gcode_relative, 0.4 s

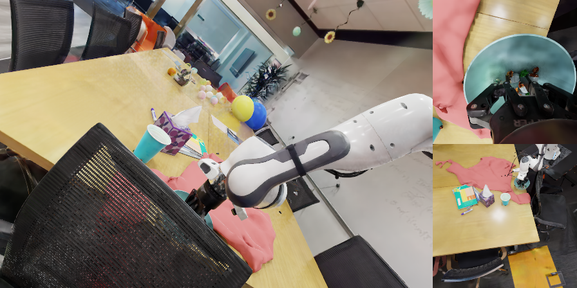R 517 76 19, 0 2 -100, -93 37 1, 36. Camera 178 600 453, 62 -73 -28, -43 -62 66

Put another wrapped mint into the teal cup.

G91 G1 X0.7 Y0.1 Z0.0 A0.0 B0.2 C0.1 S0.3
